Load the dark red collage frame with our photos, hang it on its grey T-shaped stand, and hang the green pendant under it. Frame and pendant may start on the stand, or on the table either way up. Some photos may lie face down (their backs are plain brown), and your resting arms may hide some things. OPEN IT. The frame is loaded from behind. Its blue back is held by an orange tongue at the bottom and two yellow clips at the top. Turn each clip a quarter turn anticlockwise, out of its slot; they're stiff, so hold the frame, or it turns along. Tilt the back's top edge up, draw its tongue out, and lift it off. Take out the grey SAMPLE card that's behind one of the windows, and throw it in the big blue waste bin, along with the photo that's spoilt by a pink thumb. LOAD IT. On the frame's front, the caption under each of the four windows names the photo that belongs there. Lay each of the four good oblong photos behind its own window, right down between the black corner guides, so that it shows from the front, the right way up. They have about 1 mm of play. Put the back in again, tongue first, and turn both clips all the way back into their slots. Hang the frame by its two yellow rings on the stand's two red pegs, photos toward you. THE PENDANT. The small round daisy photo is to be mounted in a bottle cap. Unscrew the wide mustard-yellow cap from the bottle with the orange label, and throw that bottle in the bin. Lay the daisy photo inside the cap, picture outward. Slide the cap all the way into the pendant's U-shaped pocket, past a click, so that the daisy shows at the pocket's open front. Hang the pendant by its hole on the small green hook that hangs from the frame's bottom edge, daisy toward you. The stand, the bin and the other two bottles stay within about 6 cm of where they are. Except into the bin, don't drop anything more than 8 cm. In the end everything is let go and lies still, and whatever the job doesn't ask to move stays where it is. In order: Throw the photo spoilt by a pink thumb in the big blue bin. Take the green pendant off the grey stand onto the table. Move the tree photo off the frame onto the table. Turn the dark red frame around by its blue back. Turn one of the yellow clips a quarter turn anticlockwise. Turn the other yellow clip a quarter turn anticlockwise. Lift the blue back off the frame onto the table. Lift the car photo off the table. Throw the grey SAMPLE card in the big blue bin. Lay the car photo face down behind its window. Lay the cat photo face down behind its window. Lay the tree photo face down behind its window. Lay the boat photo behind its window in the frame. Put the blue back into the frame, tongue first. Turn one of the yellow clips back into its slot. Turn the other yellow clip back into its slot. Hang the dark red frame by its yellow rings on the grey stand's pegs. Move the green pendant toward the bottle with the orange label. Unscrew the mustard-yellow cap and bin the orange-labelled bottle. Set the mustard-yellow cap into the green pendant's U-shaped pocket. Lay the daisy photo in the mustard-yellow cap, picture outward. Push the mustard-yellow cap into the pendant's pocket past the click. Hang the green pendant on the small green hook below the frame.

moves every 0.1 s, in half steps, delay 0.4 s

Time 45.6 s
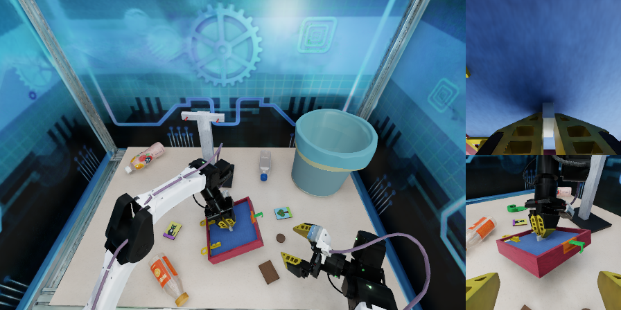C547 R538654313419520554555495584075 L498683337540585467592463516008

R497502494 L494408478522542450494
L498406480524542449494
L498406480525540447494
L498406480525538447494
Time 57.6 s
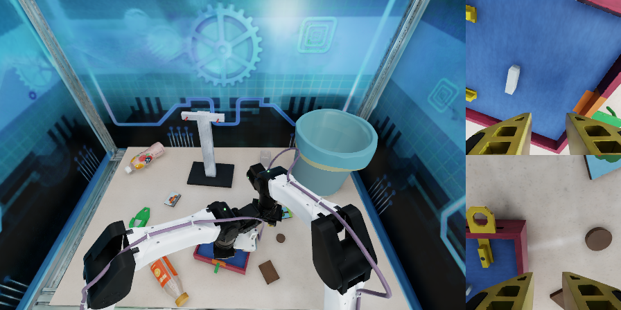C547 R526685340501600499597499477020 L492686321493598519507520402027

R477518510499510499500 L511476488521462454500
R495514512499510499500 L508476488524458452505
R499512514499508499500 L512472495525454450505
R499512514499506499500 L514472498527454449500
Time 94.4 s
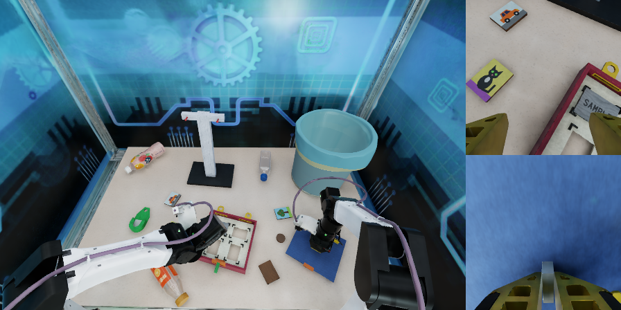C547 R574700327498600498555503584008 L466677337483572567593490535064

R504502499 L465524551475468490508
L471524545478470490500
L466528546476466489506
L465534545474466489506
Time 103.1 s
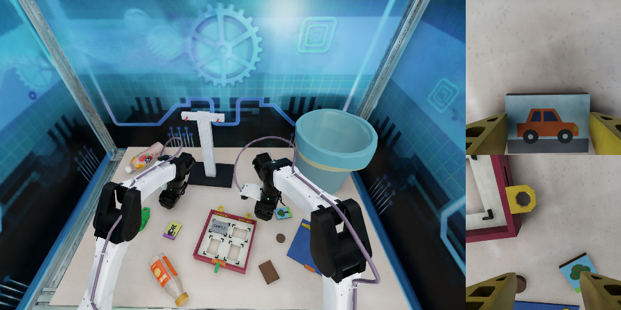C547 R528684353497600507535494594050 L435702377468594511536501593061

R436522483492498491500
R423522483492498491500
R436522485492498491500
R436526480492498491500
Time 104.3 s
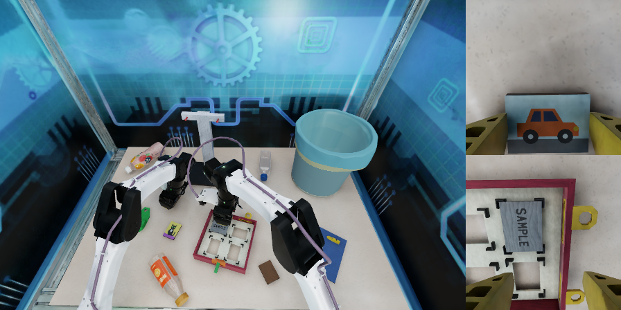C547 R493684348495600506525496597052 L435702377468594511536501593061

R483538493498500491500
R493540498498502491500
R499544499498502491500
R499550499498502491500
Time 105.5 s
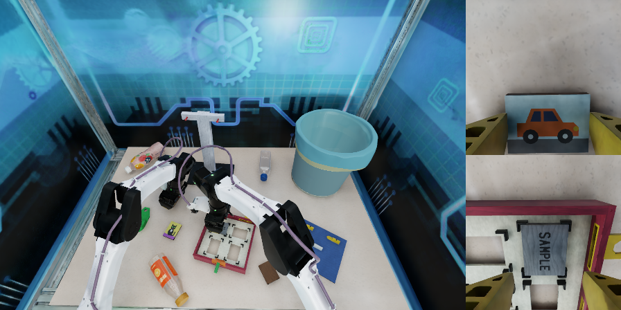C547 R488689344497600503525498597052 L435702377468594511536501593061

R497536497499500493500
R497522500
R499506501
R501496504
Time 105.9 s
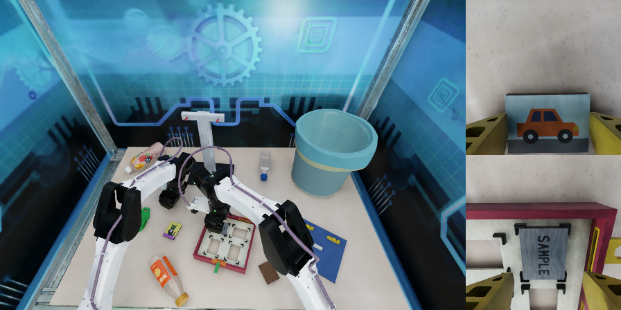C547 R487692345497600503525498597052 L435702377468594511536501593061

R500496503
hold
hold
hold
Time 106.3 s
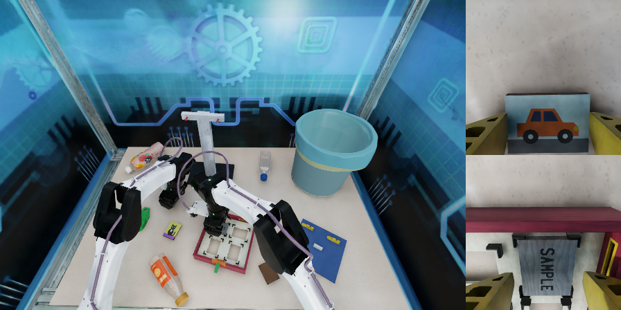C547 R487695344499600503525498597052 L435702377468594511536501593061

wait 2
R501502499499502501500
R502506496497504500500
R503508494
R503512494
R505516493494502500500
R503518494
R503518494
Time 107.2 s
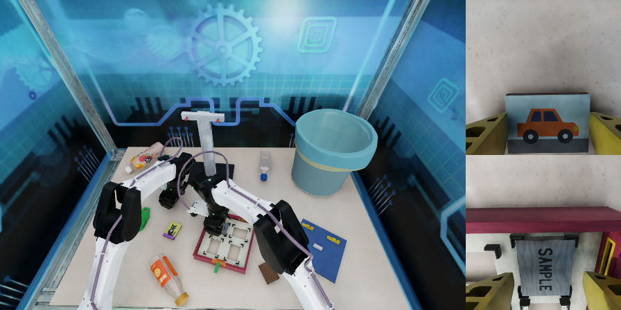C547 R487695345499600503525497597052 L435702377468594511536501593061

R504522496494500497500
R504520496494500497500
R503516497
R503510497
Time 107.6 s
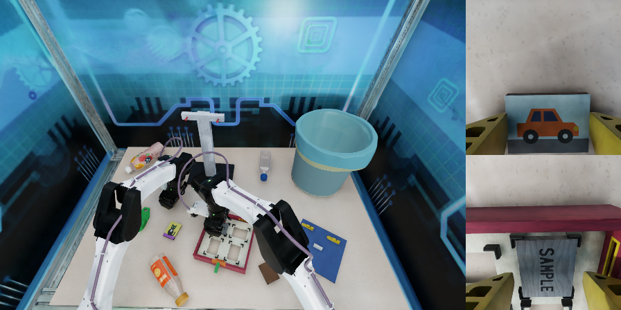C547 R487696344500600503526498597052 L435702377468594511536501593061

R501504499
R501504499
R501504499
R501504499
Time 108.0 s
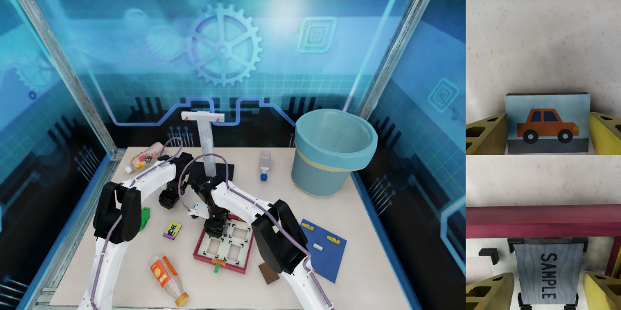C547 R487698344501600501526499597052 L435702377468594511536501593061

hold
R501504499
hold
hold
R500504497
R500504497
R500506497
R500508497
R500506497
R500506497
R500506497
R500506497
R500506497
R501506499
R501506499
R501506499
R500506497
R501506499
R501506499
R503504500
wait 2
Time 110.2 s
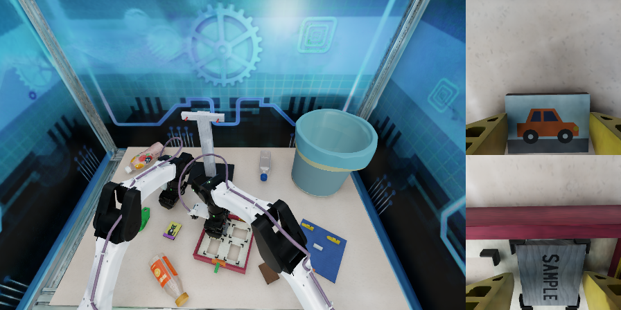C547 R487698343501600500526500597052 L435702377468594511536501593061

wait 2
R501500501500502500460
R501500501500502500460
R501500499499500499460
R501500499499500499460
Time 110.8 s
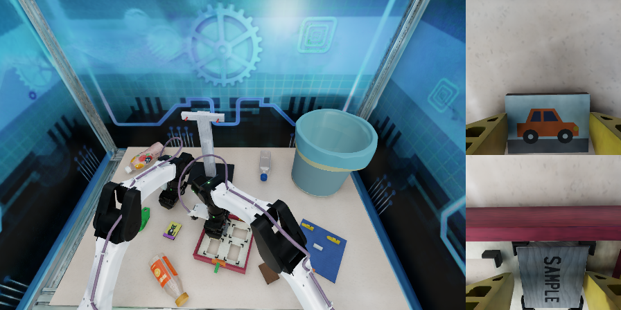C547 R487699343501600500526500597052 L435702377468594511536501593061

R501500499499500499460
hold
hold
hold
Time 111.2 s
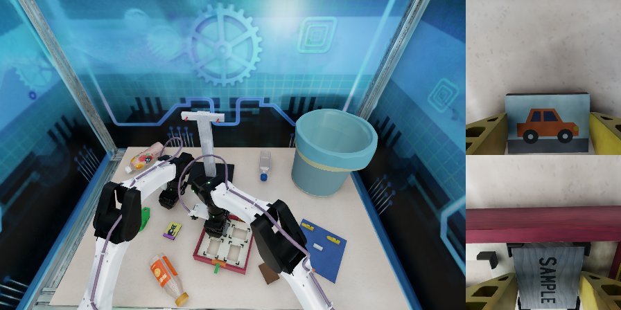C547 R487699343501600501526499597045 L435702377468594511536501593061

hold
R500490500501500501490
R499482501
R497472503504500504490
R497462506505500506490
R500436506505502506490
R503410506508502506490
R530380519518512514490
R557358530529520523490
R554368527527520521490
R554350542540524529490
R550350549548526535490
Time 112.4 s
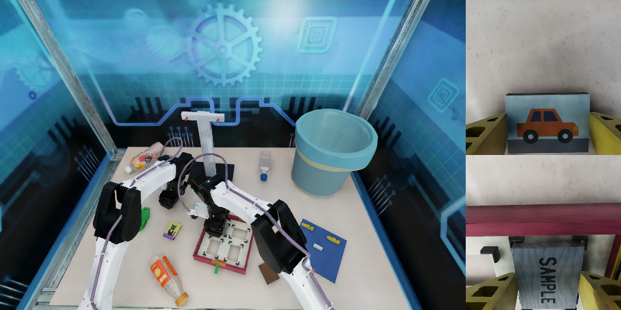C547 R488697343501600500526500597045 L435702377468594511536501593061

R569346543551530535490
R546366545545524529490
R546356550549524531490
R551352548554524530490
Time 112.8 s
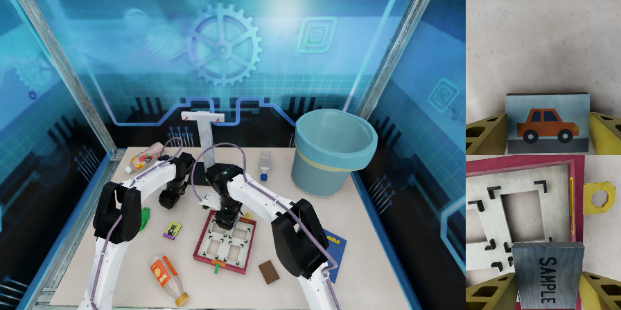C547 R500685345496600507537495593045 L435702377468594511536501593061

R571340543557528530490
R556354541551524527490
R556344544554524527490
R559344541555524525490
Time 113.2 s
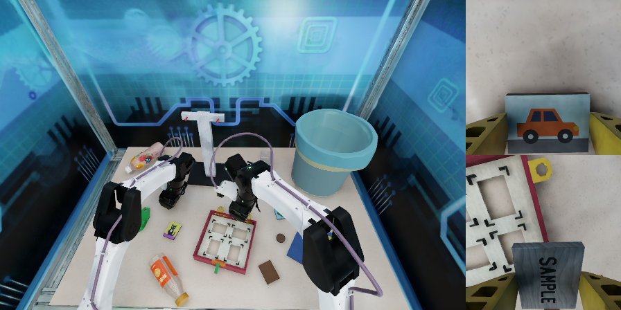C547 R510674349489597520548488587045 L435702377468594511536501593061

R574334543558526526490
R558352537553522523490
R556342538554522524490
R559338544555524525490
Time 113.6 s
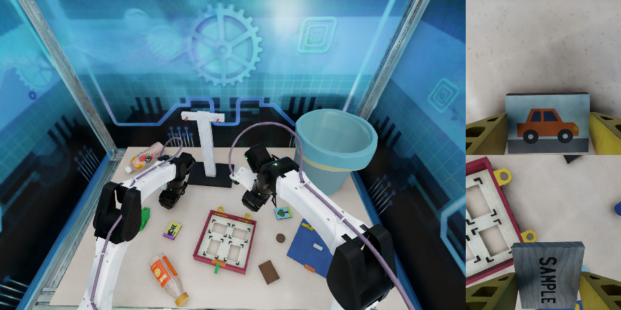C547 R520660353485592535559480578045 L435702377468594511536501593061

R542356538550518522490
R557330548557522524490
R531342534554514521490
R514354525551508518490
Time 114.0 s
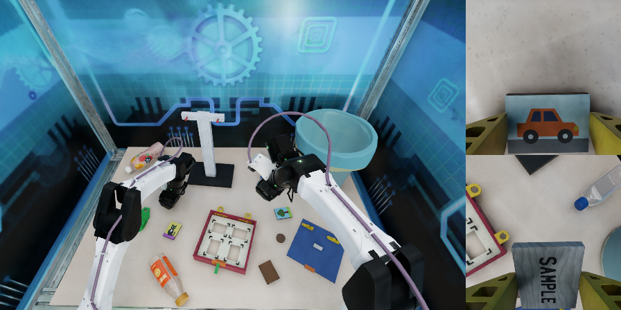C547 R530651358484587547568475569045 L435702377468594511536501593061

R535344536554516521490
R527354530550512520490
R526360525547512517490
R538346536551516518490
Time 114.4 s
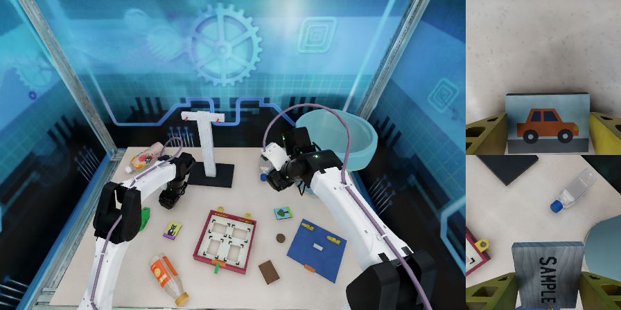C547 R538644363485582555576473560045 L435702377468594511536501593061

R528356528549512518490
R546348542553518520490
R551358548550522520490
R557356554551524521490
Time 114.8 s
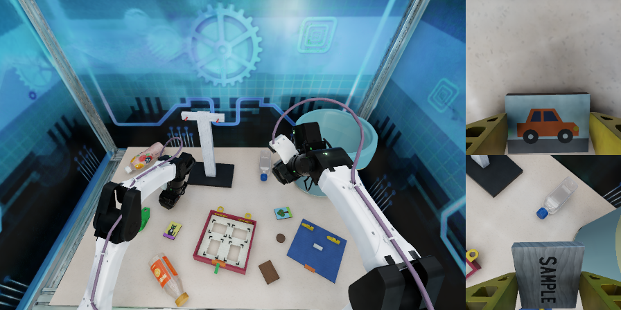C547 R542639367486578561580473553045 L435702377468594511536501593061

R542368546547518517490
R521388532540512512490
R528394537538514512490
R549390548539520516490
